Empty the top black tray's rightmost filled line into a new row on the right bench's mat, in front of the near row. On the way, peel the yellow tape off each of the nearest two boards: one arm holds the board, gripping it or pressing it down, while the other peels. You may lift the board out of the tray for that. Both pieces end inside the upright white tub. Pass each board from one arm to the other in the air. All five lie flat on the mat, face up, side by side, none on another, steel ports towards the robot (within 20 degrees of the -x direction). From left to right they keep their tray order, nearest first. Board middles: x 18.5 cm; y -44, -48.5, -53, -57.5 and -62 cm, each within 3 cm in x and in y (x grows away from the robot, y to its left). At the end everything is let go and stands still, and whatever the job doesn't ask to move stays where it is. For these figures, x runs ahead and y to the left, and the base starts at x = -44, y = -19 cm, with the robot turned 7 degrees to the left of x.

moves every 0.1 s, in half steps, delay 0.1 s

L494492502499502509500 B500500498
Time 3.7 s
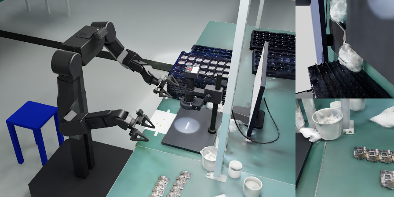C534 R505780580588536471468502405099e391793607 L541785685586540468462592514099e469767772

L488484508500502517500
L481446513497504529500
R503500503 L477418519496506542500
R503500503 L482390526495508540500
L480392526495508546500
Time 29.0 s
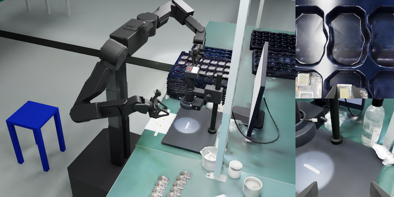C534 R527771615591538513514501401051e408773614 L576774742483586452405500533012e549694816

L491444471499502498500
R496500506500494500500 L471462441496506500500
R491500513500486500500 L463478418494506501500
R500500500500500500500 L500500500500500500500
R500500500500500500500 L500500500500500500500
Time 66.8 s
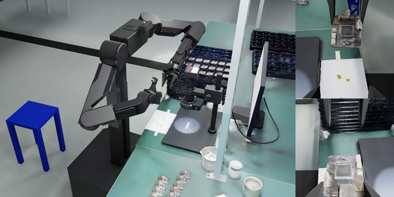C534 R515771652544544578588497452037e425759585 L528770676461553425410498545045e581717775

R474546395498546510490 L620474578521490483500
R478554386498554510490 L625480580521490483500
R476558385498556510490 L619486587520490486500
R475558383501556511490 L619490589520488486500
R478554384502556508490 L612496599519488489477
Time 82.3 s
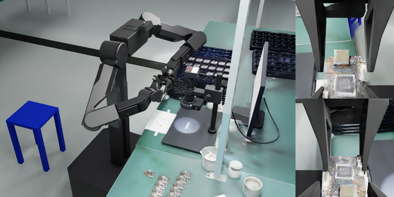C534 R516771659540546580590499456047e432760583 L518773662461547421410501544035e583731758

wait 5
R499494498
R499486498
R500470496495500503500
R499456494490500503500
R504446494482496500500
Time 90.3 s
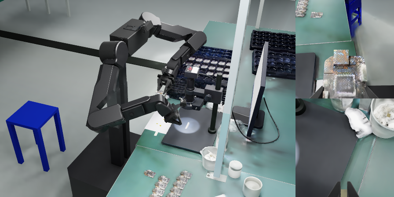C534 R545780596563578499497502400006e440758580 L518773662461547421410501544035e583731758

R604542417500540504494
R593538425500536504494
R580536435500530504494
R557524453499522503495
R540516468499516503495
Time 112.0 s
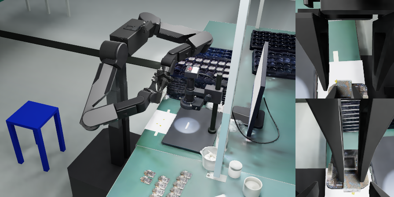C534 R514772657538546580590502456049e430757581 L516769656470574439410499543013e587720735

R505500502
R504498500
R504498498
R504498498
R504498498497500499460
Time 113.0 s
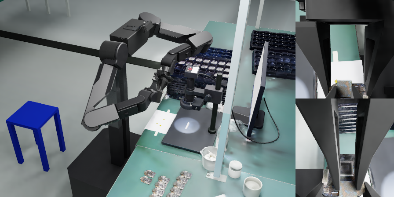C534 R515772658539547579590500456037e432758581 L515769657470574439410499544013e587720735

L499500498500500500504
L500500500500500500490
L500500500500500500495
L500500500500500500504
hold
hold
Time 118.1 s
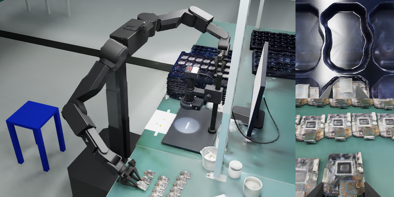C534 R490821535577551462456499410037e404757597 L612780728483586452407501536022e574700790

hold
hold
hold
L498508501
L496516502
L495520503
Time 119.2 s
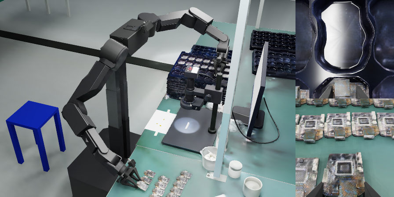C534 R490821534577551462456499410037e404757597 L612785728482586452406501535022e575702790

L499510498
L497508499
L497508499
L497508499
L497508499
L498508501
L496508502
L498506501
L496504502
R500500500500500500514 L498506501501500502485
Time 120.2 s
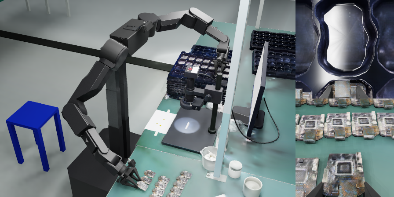C534 R490821534577551462456499410037e404757597 L612785727483586452406501535022e575703790

R500500500500500500508 L500504500501500502485
R500500500500500500507 L498506501503500501492
L498506501502500499495
R498498501 L498504501500500500495
R498494501 L496506502501500502495
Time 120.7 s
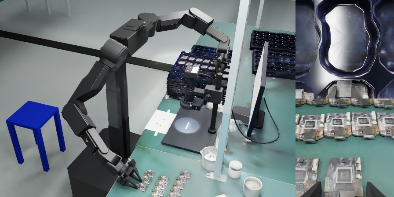C534 R490821534577551462456499410044e404757597 L613785727483586452406501535013e575703790

R494478505 L497504504
R488464508 L499502503
R485442525499494498500 L501492502
R482432535498488501500 L503484501
R491422560498476501505 L504462500
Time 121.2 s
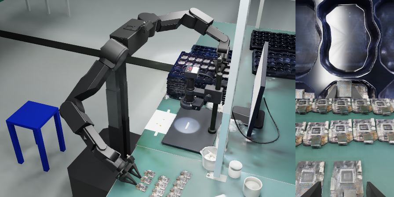C534 R488815537577551463457500410044e400754598 L612785727483586452406501535013e575702789

R505420580499468498505 L504444500
R519430609501456497505 L510420497
R525440626501448497500 L509408500
R527446631499444498500 L489416496
R526446629499444498500 L473426486
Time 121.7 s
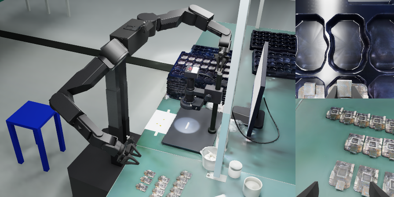C534 R491800559586550490488501401049e391741598 L613772726482587453406499535013e574697791

R527448631499444498500 L436450469495504498490
R526448632499444498500 L412466456491506500490
R525448636501444497500 L383482445493508503504
R523450640500442500500e518476469 L373488439493508503500
R521452641502442499500 L362488433491512504490
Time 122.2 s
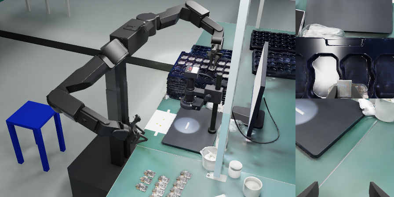C534 R498787588582549529533500406049e392733591 L597765717483586451406500533013e570693796

R527446636502444495500 L362490433491510504490
R533442633500442496500 L359494437491510504504
R528440637500442496500 L355498439492510506490
R525444635500444496500 L357498433493512508495
R521446636502446495500 L358496426493514508500
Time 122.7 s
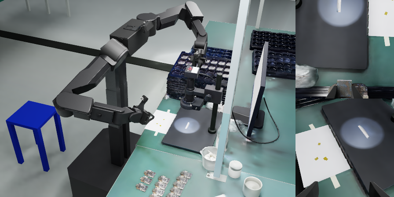C534 R504777619560548563572501431049e405731580 L569765700483583446406502534013e571695795

R522458625502454495500 L364498419492514506495
R524466615505464496500 L368500419492514506490
R521484601507478497500 L374500414492514506490
R519492582506486495500 L380500411492512506490
R511498555504492498500 L385500408489512505490
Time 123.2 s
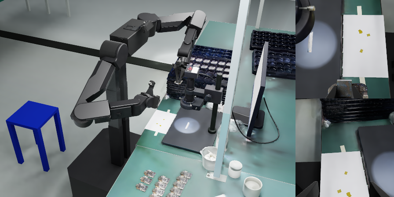C534 R511771644540547578589500454049e423743575 L542768679478579443407500537013e582704773

R506496537 L388498409489512505490
R501494520 L403498422492510506490
R495494513 L416496431493510503490
R496492511 L449496453494506501490
R495492509 L465494468495504503490
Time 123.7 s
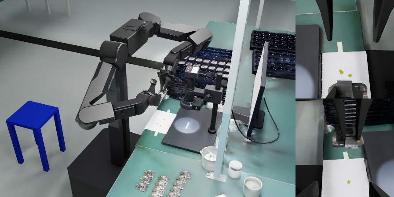C534 R513771649539547579590500456049e427749576 L518769659471575441410499543013e588719741

R495494509 L490496485
R497494508 L501496493
R497496508 L505494497
R498498505 L507494497
L507494497
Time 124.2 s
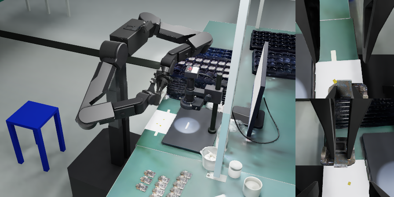C534 R512771650539546580590500456049e427749576 L515769657469574440410499544013e587721735

L508496498
L504498500
L504498498
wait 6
R503500505
R503502512
R506500522
R509502529
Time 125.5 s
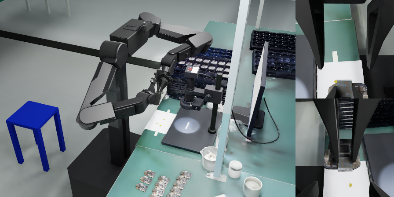C534 R512771652539546580590500456049e428751577 L515769656470574440410499544013e587721735

R510502531
R511502528
R509502518
R507502510
R504502503
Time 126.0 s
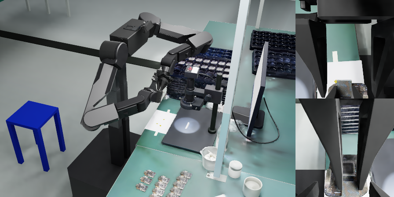C534 R514772658538546580590500456049e432756580 L515769656470574440410499544013e587721735

hold
hold
hold
R504500498498500501460
R502500499498500501460
R500500500500500500464
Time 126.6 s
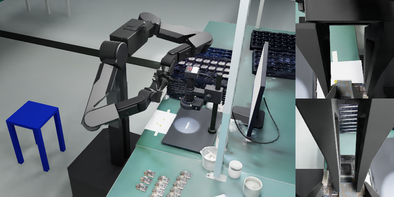C534 R515772658539547580590500456037e432757580 L515769656470574440410499544013e587721735

R498500501502500499464
R498500501500500500464
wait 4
L500502500500500500514
L500502500
hold
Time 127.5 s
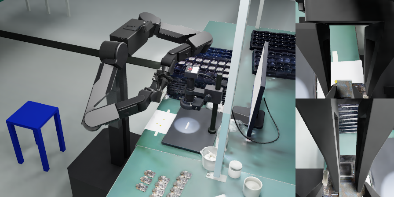C534 R515772658539547579590500456037e433757580 L515768656470574440410499544018e587721735

L501502502502500499493
L501502502502500499492
L500500500500500500495
hold
hold
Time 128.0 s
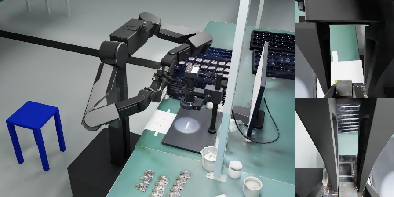C534 R515772658539547579590500456037e432757580 L515768656470574440410499544016e587720736

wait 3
L502496504
L503492507
R498500492 L515482522
R492498484 L525476533
R486504458498506501490 L549474552501496497500
R480508434499512503490 L557478568504498498500
R471528403497526508490 L580488584505496497500
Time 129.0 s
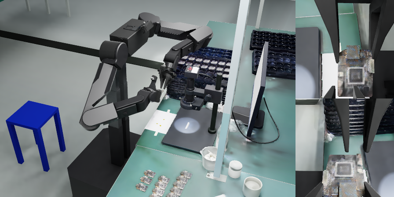C534 R513769655541544580590498456037e428753579 L522765664471575441410499544016e588714748

R471540381495536507490 L596496589506494495500
R468554360494546512490 L608504595509490496500
R471556352496552511490 L614508594509488496500
R468562349494552512490 L620510589509488496500
R466562350494552510490 L624510582509490496500
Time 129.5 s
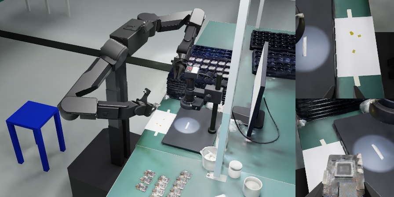C534 R507776628563544564571500429037e406735580 L544763687473579444410500544016e579700782

R467558347495554509490 L631506570507488497506
R467556347497554508490 L638504565507488497506
R465558348499556507490 L642504560507488497500
R462558347499556507490 L648504558507488497500
R459558349499554507490 L648504560507488497500
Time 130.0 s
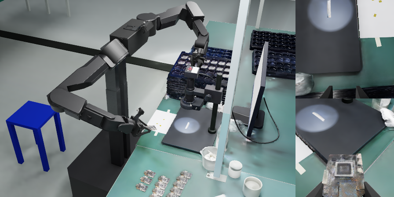C534 R501787594582548531535500406037e394729588 L572763703476582448409500542022e570694795

R459556349499554507490 L651502561506488495500
R457556350501556506490 L648500560506490495500
R459554349500554504490 L646498554506492495500
R464548346499554503490 L640498546504492494500
R466544346497554504490e520552508 L633504545505490496500
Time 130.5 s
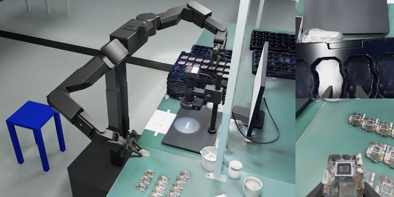C534 R492798560586550493492501400037e392735593 L605763718479585452408500539022e573693792

R464550360499548503490e527554505 L599524535504490498500
R465556372500544500490 L571544524503492501500
R470564392499532503490 L530560512
R478568413501522502490 L513566498
R480570441503514505490 L496564497
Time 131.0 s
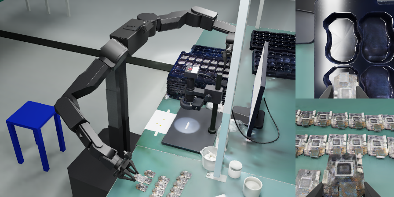C534 R487809531580549465460499408037e399745592 L624770726484586452406502535022e579698783

R481566456503508505490 L493556495
R486552476 L495538494e509504482
R488542479502506504490 L495526494e508496485
R492526488 L491516500
R494520492 L497504493
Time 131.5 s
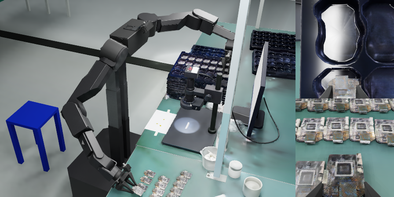C534 R485819524578551463457499410037e406750589 L624780726483586452406500535022e580701781

R497510493 L497502493
R497508493 L497502493
R497506495 L497502493
R497506495 L497502493
R497506495 L497502493
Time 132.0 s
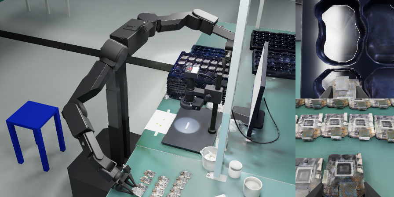C534 R485821524577551462457500410037e407751589 L624780726483586452406501535022e580701781

R497506495 L496502497
R497506495
R498504496
hold
hold
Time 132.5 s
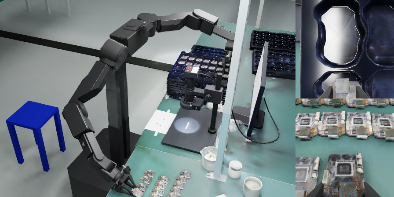C534 R485821524577551462456499410037e407751589 L624780725482586452406500535022e580701780

hold
L500508500
L498516501
L497524504
L495530504
L493530503
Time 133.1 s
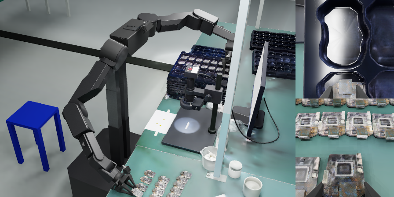C534 R485821524577551462456499410037e407751589 L624780725483586451406502535022e580702780

L495526503
L497524504
L496526506
L496522506e503498492
L496516506e504496494
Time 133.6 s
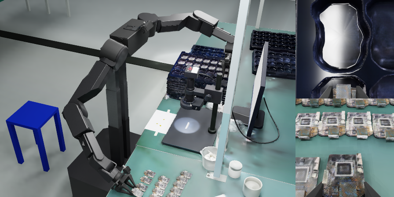C534 R485821524577551462456499410037e407751589 L623784724483585451407502536022e581703779

L496510506
L497510504
L497510504
L495510504
L497508504
L497508504
L497508504
L497508504
L497508504
L497508504
R500500500498500501514 L497506504500500500485
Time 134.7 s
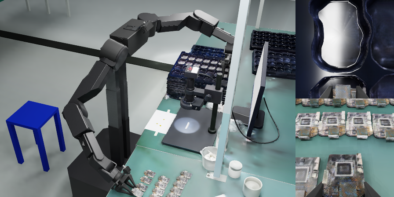C534 R485821524577551462456499410037e407751589 L623784724483586451407501536022e581702778

R500500500500500500508 L499506503500500500485
R501498502499500498507 L497508504503500501492
L497508504503500501495
R499496503 L499508503503500501495
R496494502 L497506504501500502495
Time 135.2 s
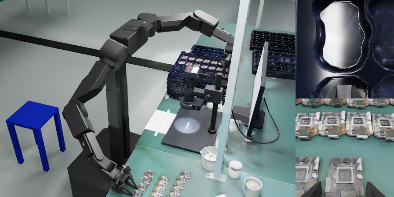C534 R485821524577551462456499410043e407751589 L624784724483586451407502535013e581702778

R489476505 L499504503
R486456509 L499504503
R482440527499492503500 L501494502
R485424538498486501500 L502484499
R503414565497474499506 L504460498
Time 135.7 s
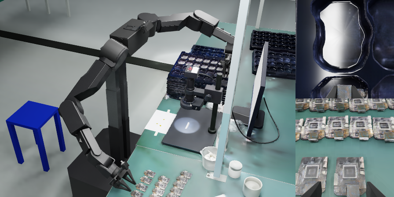C534 R482814527577552463457501410043e401747591 L624784724482586452407501535013e581702778

R514422593497464499506 L505438497
R528436622499452498505 L510412493496498495490e491444513
R534442635499446498500 L512396492495498494490e486436518
R536444636499444498500 L488408493497502493504
R537446637499444498500e488466497 L464424480492500497500
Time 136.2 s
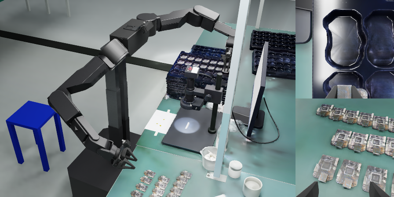C534 R486799552586550491489501401050e392735592 L623771723482587454406499535013e580694779

R535448636499446498500e493472495 L422454471495504498490
R535446638500448496500 L399468456493504499490
R530450641499444498500 L368480446492510502504
R531450643499444498500 L359486441492512502500
R529452644500444500500 L352484438488512503490
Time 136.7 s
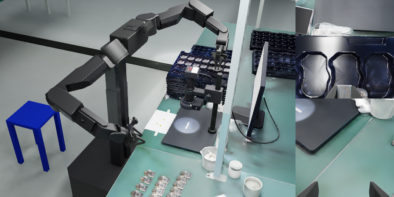C534 R495787583583547529533501406050e393728589 L603766715482586452406499533013e574689789

R529452648499442498500 L354482437487510502490
R536444645500442496500 L352482438490510503490
R537442642499444494500 L349486440490510503490
R531444643502444495500e578514449 L348492438489510505490e508524494
R528446642502444495500 L348492438490512507490e522530476
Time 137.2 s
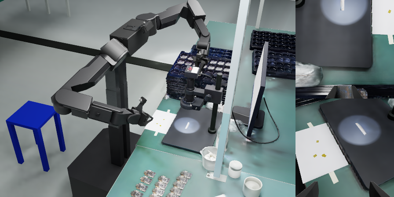C534 R503777617561548563571501430050e405726578 L572766701482583448406501535013e573691791

R531456629502454495500 L359488419489512505490
R532466622504464494500 L367484409488514503490
R526484605505476496500 L372488404487514504490
R524490586505486496500 L378492403488514503490
R513496556504494498500 L383494399488514503490
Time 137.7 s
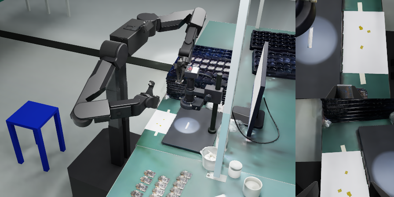C534 R511771644540548578589500454050e424741574 L543768681477580444407499537013e582700773

R507496539504496498500 L386492397487512504490
R501496517 L399490409488510503490
R500494509 L411490421488510503490
R498494505 L443486441489506501490e496544418
R498494505 L466488461492504502490e494532450
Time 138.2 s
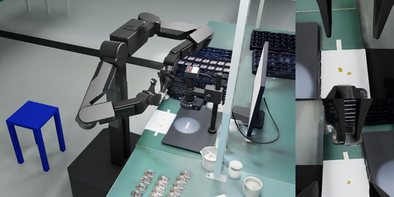C534 R513771650539547579590500456050e428747575 L519770660471576442410499543013e588714739

R498494505 L491488477494498501490
R497496504 L506488486495498498490
L506486488495500498490
L508488489495498498490
L510486489495498498490
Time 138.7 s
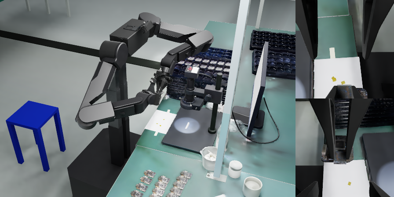C534 R512771650539546579590500456050e428747575 L515770658469575442410498545013e588718733

L508486489495498498490
L507490492
L505494496
L503496496
L504496498
L502498499
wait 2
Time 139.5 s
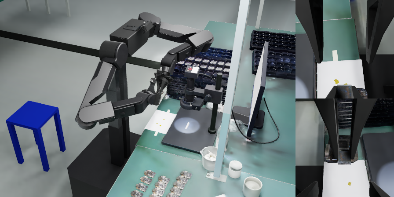C534 R512770650539546579590500456050e428748575 L515769657470574440410499544013e588718733

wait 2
R503502507
R504502513
R509504527
R514504538
R516502539
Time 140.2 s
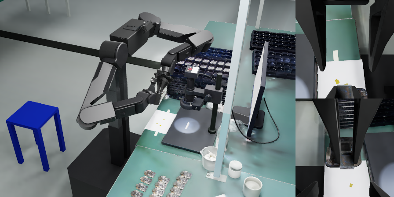C534 R513771653539547579589501455050e429750577 L516769656470574440410500544013e588718733

R515502535
R511502523
R510500515
R507500505
R507500501
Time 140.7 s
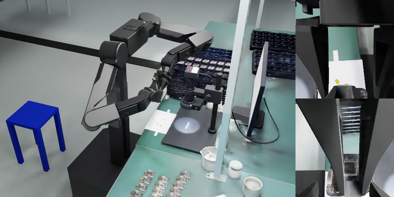C534 R515772659539546580590501456050e433756580 L516769656470574440410500544013e588718733

R504502500
R504502500
R504502500499498498460
R504500500499498498460
R503502501499500498464
R503502501500500500464
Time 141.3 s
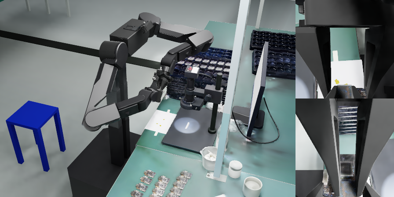C534 R516772659539546580590500456037e434757579 L515769657470574440410500544013e588718733

R501504502500500500464
hold
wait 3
L502500499500500500514
hold
hold
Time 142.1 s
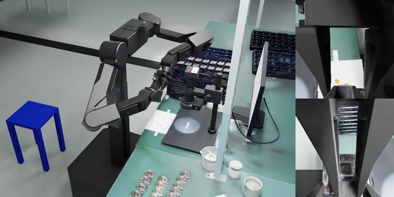C534 R516772659539546579590500456037e434757580 L515769657470574440410500544018e588718733

L502500499500500500493
L502500499500500500492
L502500499500500500495
hold
hold
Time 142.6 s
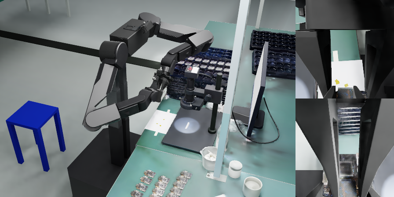C534 R516772660539546580590500456037e434757580 L516769656470574440410500544016e588718734

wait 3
L502496504
L503492507
R498498492 L509484518
R493496486 L517478530
R485500460498504501490 L523478547
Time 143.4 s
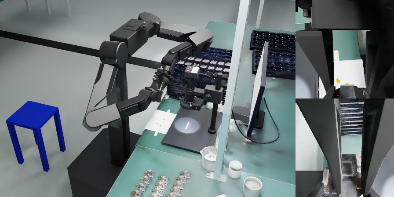C534 R516772659539546580590500456037e432756579 L517767658470574439410500544016e588716737

R479502437498510501490 L524482559
R467520407498522505490 L522492565
R466532388498532505490 L523498562
R464546369495540509490 L514504547
R467548361495544509490 L507506534e491504546
